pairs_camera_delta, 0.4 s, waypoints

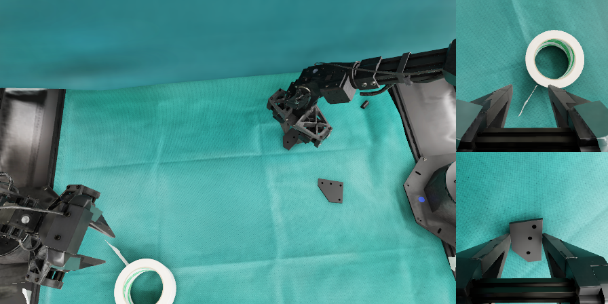R 159 -43 859, 3 43 90, 71 63 -32, 34. L -207 162 598, 56 46 69, -24 88 -40, 37. Camera 780, -2 -42 -91

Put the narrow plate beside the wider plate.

R: position x=+15 y=+33 z=-52 rotation rx=+0.3 ry=-2.1 rz=-3.1 grip=-34 | L: position x=+0 y=+0 z=+0 rotation rx=+0.0 ry=+0.1 rz=+0.0 grip=+1
